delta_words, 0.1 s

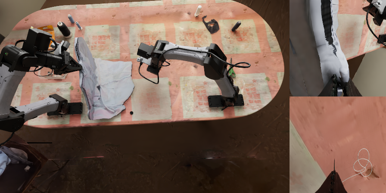R 45 958 409, -5 100 3, 40 0 92, 1. L -298 715 320, 64 76 10, 75 -65 14, 9. Camera 1010, -1 97 25, 100 1 0

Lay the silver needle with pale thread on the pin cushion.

R right 1 away 3 tipaway 0 L right 0 close 9
